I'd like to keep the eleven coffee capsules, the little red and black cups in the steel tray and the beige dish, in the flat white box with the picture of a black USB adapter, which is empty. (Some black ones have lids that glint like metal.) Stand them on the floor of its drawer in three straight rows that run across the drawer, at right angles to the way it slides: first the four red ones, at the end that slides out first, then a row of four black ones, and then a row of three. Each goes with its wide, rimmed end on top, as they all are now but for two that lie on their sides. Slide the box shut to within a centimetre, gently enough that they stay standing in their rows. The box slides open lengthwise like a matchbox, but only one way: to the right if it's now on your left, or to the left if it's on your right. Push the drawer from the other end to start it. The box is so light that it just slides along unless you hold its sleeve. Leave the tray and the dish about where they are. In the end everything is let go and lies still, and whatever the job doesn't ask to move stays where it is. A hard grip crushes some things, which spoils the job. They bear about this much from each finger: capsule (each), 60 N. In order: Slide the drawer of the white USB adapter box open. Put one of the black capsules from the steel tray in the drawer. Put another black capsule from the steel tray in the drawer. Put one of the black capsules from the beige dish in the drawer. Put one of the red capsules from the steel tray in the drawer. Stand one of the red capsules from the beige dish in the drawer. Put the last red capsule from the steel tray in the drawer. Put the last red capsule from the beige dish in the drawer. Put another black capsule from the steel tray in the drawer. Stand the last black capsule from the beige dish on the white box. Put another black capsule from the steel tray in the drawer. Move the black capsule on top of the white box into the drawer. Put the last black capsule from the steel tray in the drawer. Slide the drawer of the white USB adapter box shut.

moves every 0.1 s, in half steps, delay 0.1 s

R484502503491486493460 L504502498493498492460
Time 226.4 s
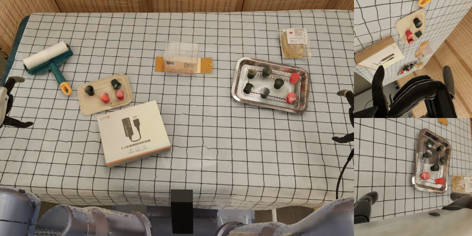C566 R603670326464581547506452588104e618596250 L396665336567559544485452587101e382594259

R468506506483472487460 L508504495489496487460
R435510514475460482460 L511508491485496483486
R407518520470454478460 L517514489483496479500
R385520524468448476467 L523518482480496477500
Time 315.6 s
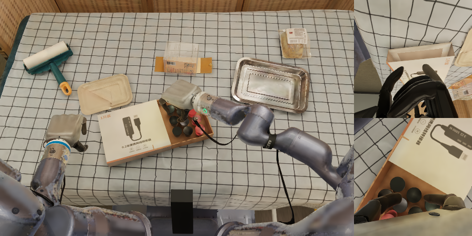C566 R496694341474593472426500568033e585633281 L430691319554584508485500599033e398608293

R634502531467528522500
R608510521464528526500
R586502528477524516500
R588514532479522517500
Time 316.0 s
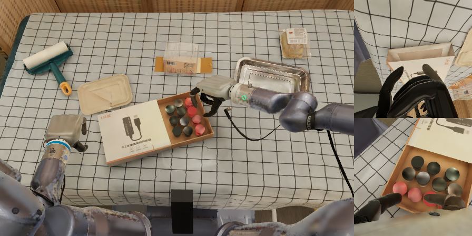C566 R517694344455579459439506579033e596609291 L430691319554584508485500599033e398608293

R594538528468528524500
R565554508471522518500
R518546499477516518500
R496524494485508513500
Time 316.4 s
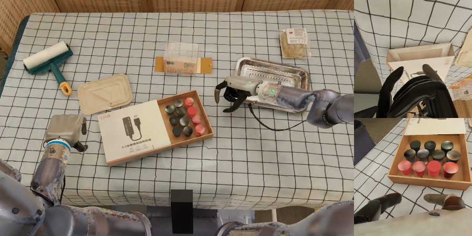C566 R531700349434560455454516588033e590605297 L430691319554584508485500599033e398608293

R502510496
hold
hold
hold
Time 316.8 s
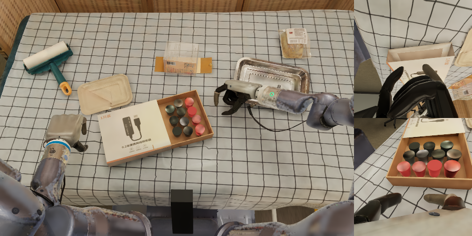C566 R531703348431556454455518588033e587609298 L430691319554584508485500599033e399609293

hold
R492512499 L504518500
R486526497 L508538501
R473536492 L518560501
R469538490 L522572503
R469524490 L526556500
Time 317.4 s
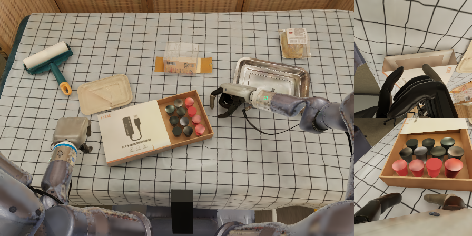C566 R527708348432556454455517587033e585613297 L432700321553584508485499599033e401614292

R473510492 L526534500
R474502494 L516514501
R471502490 L506504500
R465500488
